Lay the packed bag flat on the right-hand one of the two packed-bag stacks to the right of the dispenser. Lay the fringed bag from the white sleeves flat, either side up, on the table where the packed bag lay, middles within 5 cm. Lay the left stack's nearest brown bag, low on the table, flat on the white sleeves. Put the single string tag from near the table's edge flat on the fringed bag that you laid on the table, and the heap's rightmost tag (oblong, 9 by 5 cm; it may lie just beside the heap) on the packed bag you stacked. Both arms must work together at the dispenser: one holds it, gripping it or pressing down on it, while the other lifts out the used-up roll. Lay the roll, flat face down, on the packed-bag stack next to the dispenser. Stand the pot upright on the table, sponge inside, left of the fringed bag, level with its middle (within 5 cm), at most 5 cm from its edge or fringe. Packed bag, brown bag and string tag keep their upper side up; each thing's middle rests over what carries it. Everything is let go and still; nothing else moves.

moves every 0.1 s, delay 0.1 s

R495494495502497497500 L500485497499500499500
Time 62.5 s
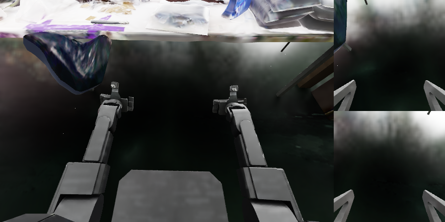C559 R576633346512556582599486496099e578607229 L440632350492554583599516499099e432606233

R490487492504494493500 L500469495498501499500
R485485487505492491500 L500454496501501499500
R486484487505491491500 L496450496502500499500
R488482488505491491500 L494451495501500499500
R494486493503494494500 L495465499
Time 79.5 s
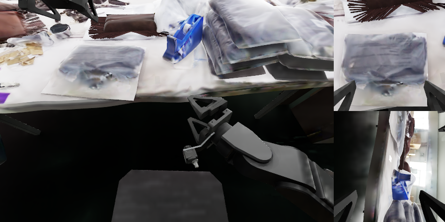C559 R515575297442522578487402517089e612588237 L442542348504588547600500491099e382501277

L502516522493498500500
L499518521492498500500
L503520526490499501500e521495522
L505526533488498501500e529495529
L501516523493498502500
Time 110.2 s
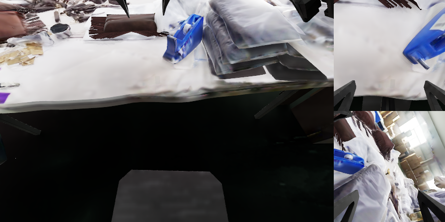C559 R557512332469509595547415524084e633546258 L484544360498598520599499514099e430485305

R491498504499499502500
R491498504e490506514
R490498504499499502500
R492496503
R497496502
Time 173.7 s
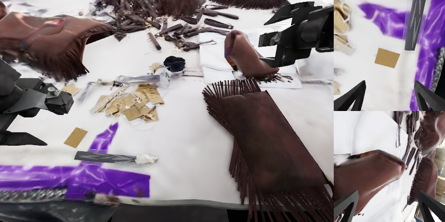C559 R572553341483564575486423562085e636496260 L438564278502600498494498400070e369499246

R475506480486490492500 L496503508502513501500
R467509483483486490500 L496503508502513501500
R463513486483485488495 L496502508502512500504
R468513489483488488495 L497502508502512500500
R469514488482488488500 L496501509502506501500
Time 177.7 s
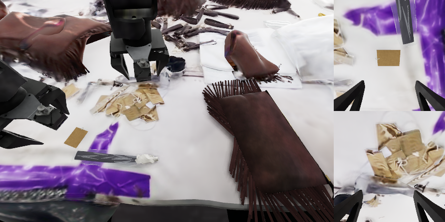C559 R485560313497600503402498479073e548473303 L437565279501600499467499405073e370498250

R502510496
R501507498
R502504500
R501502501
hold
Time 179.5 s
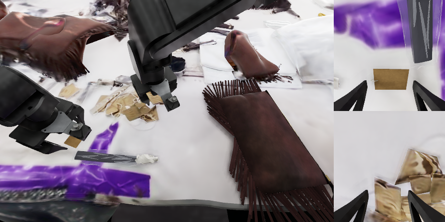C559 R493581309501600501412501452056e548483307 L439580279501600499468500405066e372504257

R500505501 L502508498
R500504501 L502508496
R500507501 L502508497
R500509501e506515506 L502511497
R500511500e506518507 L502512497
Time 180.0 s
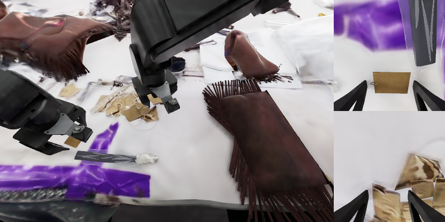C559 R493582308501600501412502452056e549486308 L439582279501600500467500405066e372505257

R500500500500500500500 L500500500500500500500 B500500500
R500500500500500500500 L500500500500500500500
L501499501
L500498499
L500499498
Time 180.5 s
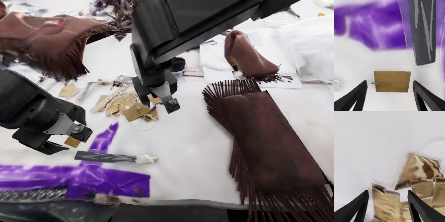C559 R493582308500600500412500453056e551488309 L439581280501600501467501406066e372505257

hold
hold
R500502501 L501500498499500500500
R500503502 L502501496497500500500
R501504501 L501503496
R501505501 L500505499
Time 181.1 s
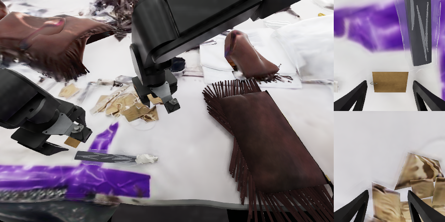C559 R493582308500600500412500452056e551488309 L439581279501600499468500405066e372505257

R501506501 L500508500
R501507501 L500510500
R501507501e504511504 L500509498
R501507501e504511504 L500507498
R501508500 L500507498
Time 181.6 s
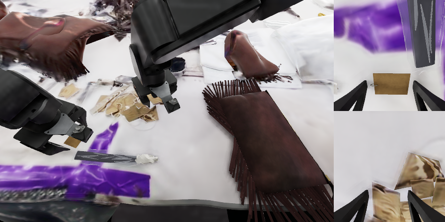C559 R493582308501600501412501452056e551489309 L439582279501600500468500405066e372505258

R502508501 L500507498
R502508501 L500507498
R502508501 L500507498
R501508500 L500507498
R502508500 L500507498
R502508501 L500507498
R502508501499500502500 L500507498
R501509500498500502500 L500508497497500502500
R501509500498500501495 L500508498497500502495
R502508501499501501495 L500508497497500501495
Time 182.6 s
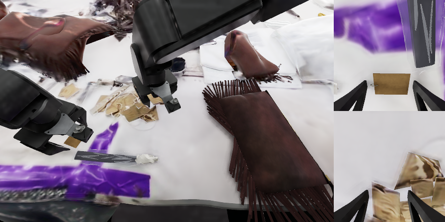C559 R493582308499600500413499451055e552489310 L439582280500600500467500406065e372505258

R502509500499501501495 L499508497497500501495
R501508499499501501495 L498507496497500501495
R500509499499501501495 L499506496497500501495
R500509499498501501495 L499506497497500501495
R500508498498500501495 L499506496497500500495
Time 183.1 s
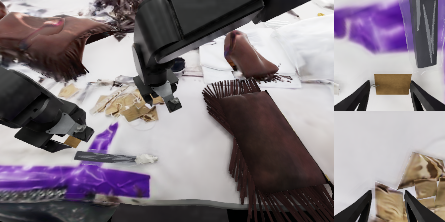C559 R493582309499600501412500452046e553489310 L439582280500600500467500406056e372505259

R499508498499500501495 L499506496497500500495
R499508498499500501495 L499506496497500501495
R498508497498500501495 L499506496498500501495
R498508497498500501495 L499506495497500501495
R497508497498500501495 L499506495497500501495
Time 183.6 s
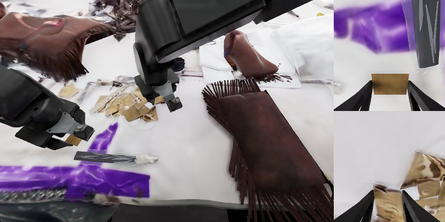C559 R494582309499600501412500453039e553489310 L439582280501600500467500406049e372505259

R497508497 L499505495497500501495
R497508496 L499505495497500501495
R497508496498500501507 L499505495
R497509496 L499505495498500500507
R497508497 L499505495
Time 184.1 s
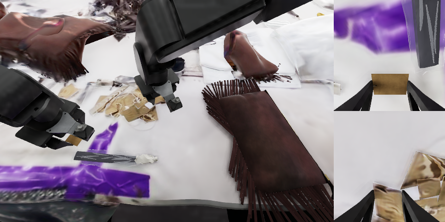C559 R494582309499600501412500453038e553489310 L439582280500600500467500405048e372505259

R497508496 L499505495
R497508496 L499505495
R497508496 L499505494
R497508497 L499505495
R497508497 L499505495
R497508497 L499505495
R498501495 L499497495
R499493492 L499490495
R500486491 L500484499
R503480492 L501480502
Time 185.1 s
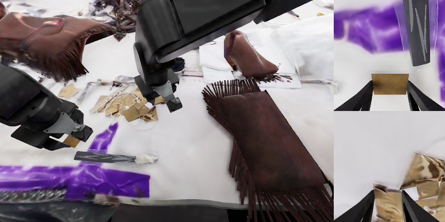C559 R493581307499600499412498452038e554488310 L439579279500600496467496406048e372504258

R505478497501501501500 L503481504501497500500
R507476500501503501500 L506482508502493500500
R512475501500511501500 L512483514502488499500
R514473502501517501500 L517483517502485499500
R514471504501518502500 L519484520502485500500
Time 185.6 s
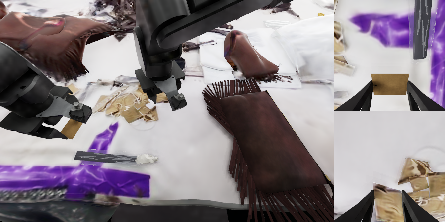C559 R498571306500600499406500465038e559484308 L443571283501600496487496401048e373500259

R515472503500518502500e524489494 L520484520502484499500
R515472505500519502500e522484491 L519485522503484500500e514480519
R517470511503521500500 L518484522502484500500e516478520
R516468512503522502500 L517486520501484501500
R516470512502521502500e513453473 L517488520501483500500
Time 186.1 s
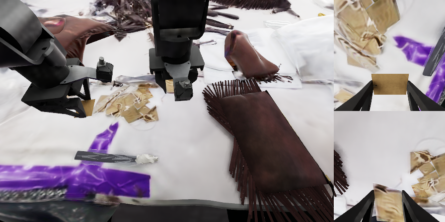C559 R506560304500600497400500497038e567478304 L452563293503600499520498402048e380492269

R521471514503522500500e507442465 L518486520501483499500
R527473514504522498500 L519484522502483500500
R526478510502521500500 L520483523503484500500e522477518
R526480508501521499500 L521484522503484499500e524475517
R528478508503521500500 L517485522502483501500
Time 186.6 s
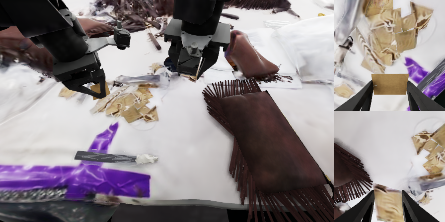C559 R516550306500600497405501532038e573460291 L462556303505600501551498414048e389485277

R529477509504521501500 L516488520500483501500
R536480507504520503500 L518487520501484500500
R538484503503518503500e543495477 L518484520503485499500
R528488499501512503500e539504487 L513488514502491499500e515486506
R526491500502512505500 L507493507e509489501
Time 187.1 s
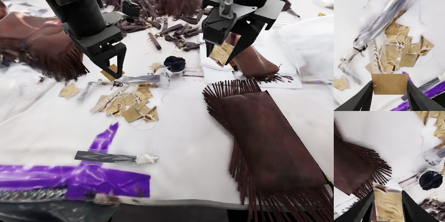C559 R530541309497600503421495561038e584452279 L469551311505600502573497432048e397479283

R531491500503515504500 L501497503
R529492498502512502500e536506483
R529491500502513504500e542513484
R529494498501514506500
R527495498501512504500
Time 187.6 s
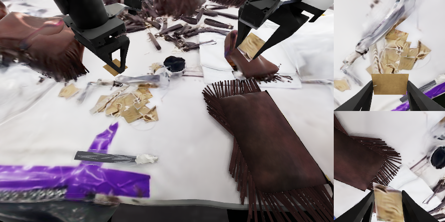C559 R544539310493599508437490577038e600455272 L470550312505600503573498432048e399477284

R529493499502512503500e537514479
R531492499503515504500e542520477
R526493499502513507500
R527495498501512505500
R530492499503514504500
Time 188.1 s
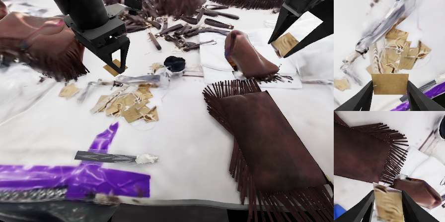C559 R558537310492599512455485588038e617462262 L470550312505600503573499432048e399477284

R527491499503512504500e533523476
R529494498502513505500e536530477
R528495500502515507500
R526495500502513505500
R528492502504513504500e525525476
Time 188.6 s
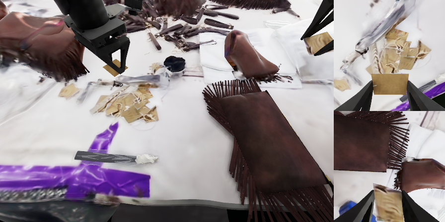C559 R573535309491598518477480595038e628470251 L470550312504600503573499432048e399477284

R533491503504515505500e527531475
R526493502503513508500
R528494502502514506500
R532492502503515504500
R528490502504513505500e518530480
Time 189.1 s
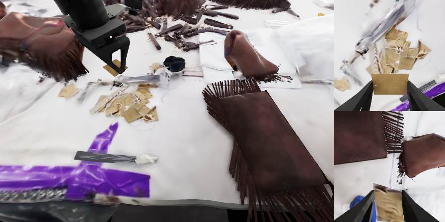C559 R587532310492596525500475597038e637480241 L470550312504600503573499432048e399477284

R529493501503514506500e518535481
R530494502503515507500
R528494502503513505500
R529492502504514505500
R533490502504516505500
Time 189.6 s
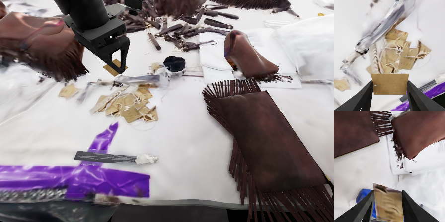C559 R601531310494595530523472593038e643491232 L470550312504600503573499432048e399477284

R529491501504513506500
R530492501504513506500
R534491502504516505500
R529492501503514505500
R530492501504513505500
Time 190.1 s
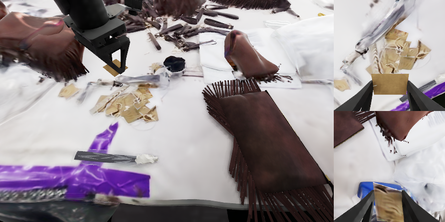C559 R616528311497594534546471584038e645497226 L470550312504600503573499432048e399477284

R534490502505515505500
R531490501504514505500
R533492500504514505500
R535490501505515504500
R531494500504514504500
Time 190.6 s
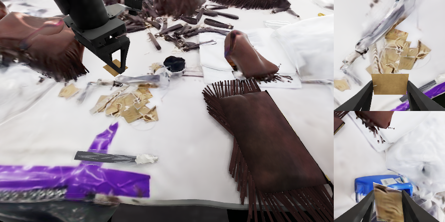C559 R630524312501592540565469570038e646501222 L470550312504600503573499432048e399477284

R528498499502512504500
R526497500502511503500
R525495500503511504500
R521498499502509504500
R515498499502506503500
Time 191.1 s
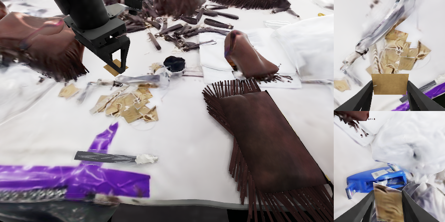C559 R641524312504591541577471557038e646502219 L470550312505600503573499432048e399476284

R513495499502506502500
R511494499502505502500
R511495499502504503500
R511495499502505502500
R511496499502505502500
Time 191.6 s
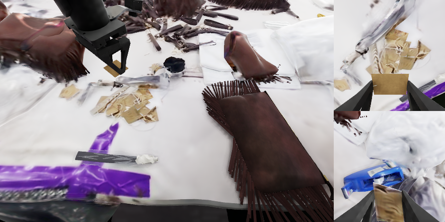C560 R646525310506591542581471551038e646506217 L470553311505600503573498432048e400479284

R510497499502504502500
R509497499502504503500
R506497499502503502500
R504497499502501502500
R503498499
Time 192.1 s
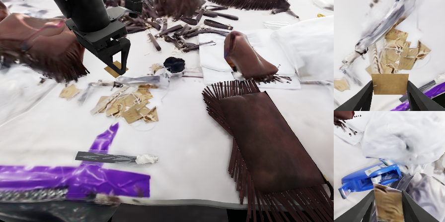C560 R649525310507590542583471547038e646506217 L470553311505600502573498432048e400479284

R503498498
R502498498
R502497499
R501497499
R501497500
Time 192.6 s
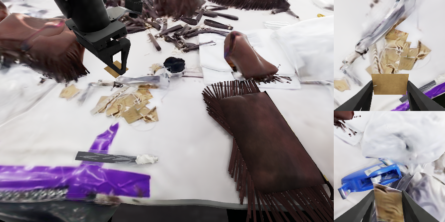C560 R649525310507590543584472547038e646507216 L470553312505600503573498432048e400479284

hold
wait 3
B499495499
B497490498
B496486497
B495482497
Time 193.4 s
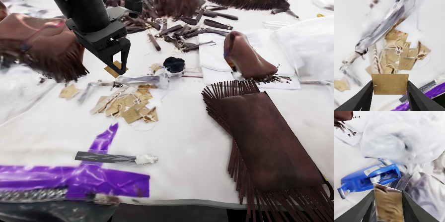C560 R650525310506590543584472546038e647507216 L471553311505600503573498432048e401479284

B494481496
B494480496
B494480496
B494480496
B494480496
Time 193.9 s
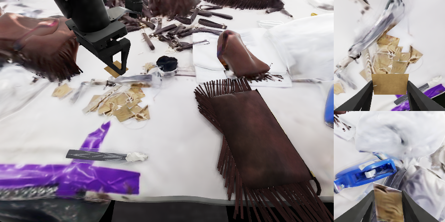C559 R653529310506590543584472547038e650511216 L473558310505600503573498432048e403484282

B494480496
B494481496
B494481496
B494481496
B494480496
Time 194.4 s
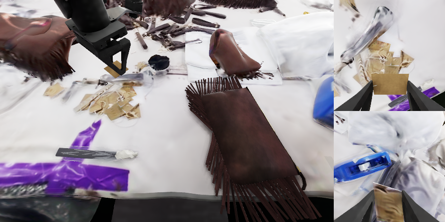C559 R645521312506590543583472547038e642503219 L466550312505600503574498433048e396476283

B494480496
B494480496
B494480496
B494480496
B494481496
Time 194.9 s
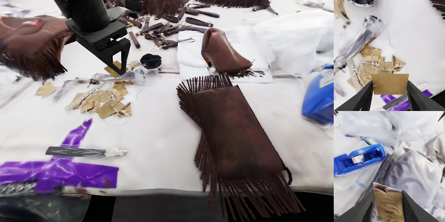C560 R651519311506590543584472547038e647501217 L471547311505600503573498432048e401473283

B494481496
B494481496
B494480496
B494480496
B494480496
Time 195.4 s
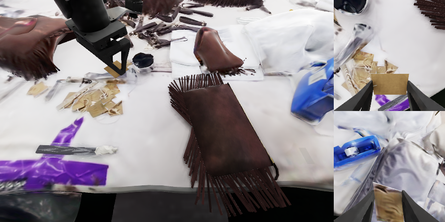C559 R647528313505590544583472548038e645510219 L468557310505600503575498433048e398483281

B494480496
B494480496
B494480496
B494480496
B494480496
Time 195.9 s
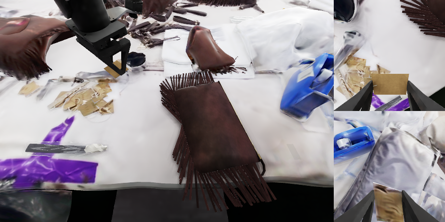C559 R654524309506590543584472547038e650506215 L474552310505600503573498432048e404478282

B494481496
B494481496
B494481496
B494481496
B494480496
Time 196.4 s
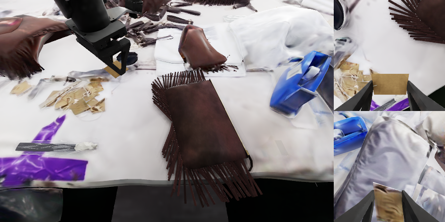C560 R652525310506590543584472547038e650507217 L473554310505600503574498432048e403479282

B494480496
B494480496
B494480496
B494480496
B494480496
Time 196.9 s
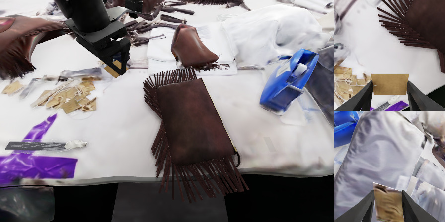C559 R651525312507590543584472546038e647507218 L471553313505600503573498432048e401479286

B494480496
B494480496
B494481496
B494481496
B494481496
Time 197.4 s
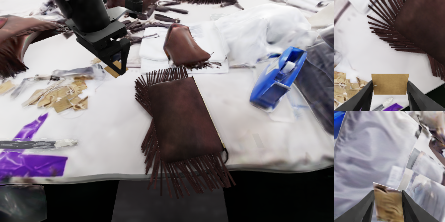C560 R650523308506590543584472546038e646505214 L471552309505600503573498432048e400478282

B494480496
B494480496
B494480496
B494480496
B494480496
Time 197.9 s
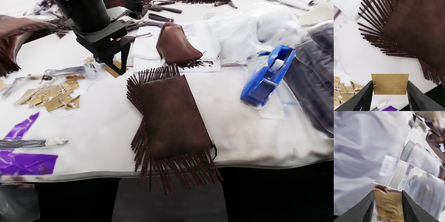C559 R651526307507590543584472546038e647508214 L472555310505600502573498431048e401481283

B494480496
B494480496
B494480496
B494481496
B494481496
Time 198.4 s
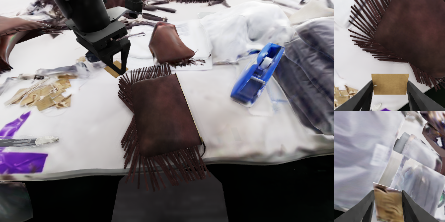C559 R651523309507590543584472546038e647505215 L472551311505600503573498431048e401477284

B494481496
B494480496
B494480496
B494480496
B494480495
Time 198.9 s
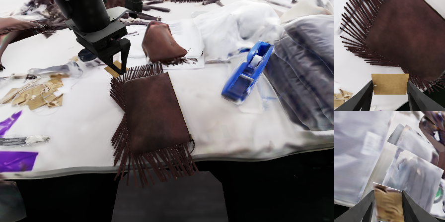C559 R651524308506590543584472546038e647506214 L472553309505600503573498432048e401478281

B494480496
B494480496
B494480496
B494480496
B494481496
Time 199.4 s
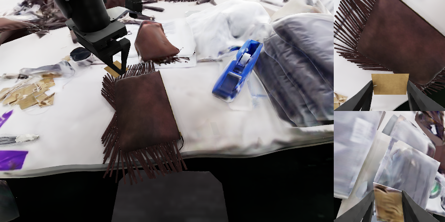C559 R650525311506590543584472547038e647507217 L471553311505600503574498432048e400479283

B494481496
B494481496
B496485497
B497490498
B498494499
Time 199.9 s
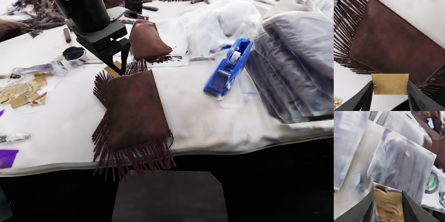C559 R649526310507590543584472546038e644508217 L469555313505600503573498432048e398481285

hold
hold
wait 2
R508508501496501500500 L501511499500500501500
R517516502492501500500 L503522498499501502500
R524522502488502499500 L504533493497502503500
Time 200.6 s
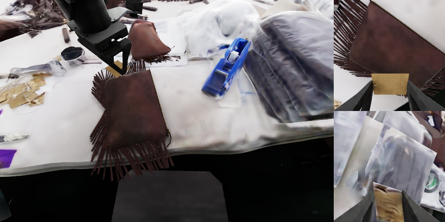C558 R651529310506592539584475548038e644505219 L470557313504600503573499432048e400481287

R525518504488502499500 L504533493497501503500
R522517505489502499500 L503530493497501503500
R523518504490503498500 L503528495498501502500e506523517
R514516502492502499500 L501522495e501523512
R507513502494501500500e499499513 L502518494
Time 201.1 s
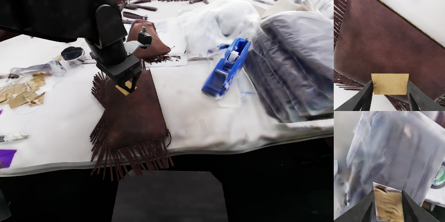C558 R661539311507597522585483549038e643499226 L471573310500600500573500431048e404488295

R501512502495500501500e500503510 L502511500
R500512502496500501500 L501511500
R501506501 L500508499
L499503500e499506502
R500497502499500499514 L499500501500500501514e498504501
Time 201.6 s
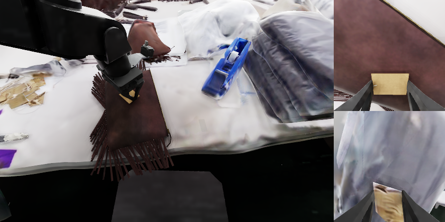C558 R661545310505598517586487550038e643500229 L471577311500600501572501431048e405494297

R499497502499500499513
R498497503500499499508 L501497502
R498497503 L501496502500499499492
R500498501 L501497502500499499491
L500498501500499500495
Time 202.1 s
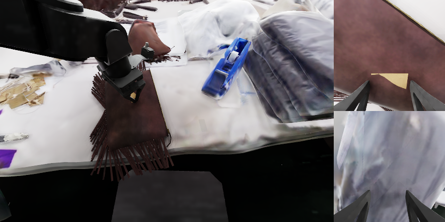C558 R661544311505599516585487551050e643499230 L472577310500600500572500431052e405495297

hold
hold
hold
L500499500500500500509
L500499500500500500509
L500499500500500500505
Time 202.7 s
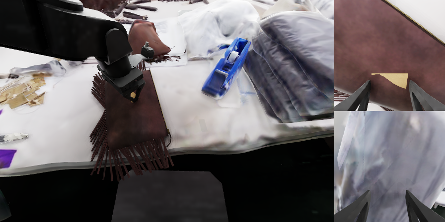C558 R661544311505599516585487551050e643499230 L471577310500600500572500431058e405495297

hold
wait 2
R500485501505500499500
R500472501510500498500
R491464503514499498500 L499485500
R484466503513498499500 L499472500
